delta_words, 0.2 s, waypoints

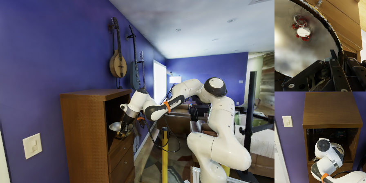R -130 379 734, -47 87 15, 15 25 -96, 11. Camera 695, 0 12 99, 100 4 0

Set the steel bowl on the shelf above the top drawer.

R left 36 down 12 away 21 tipaway 1 cw 1 close 11
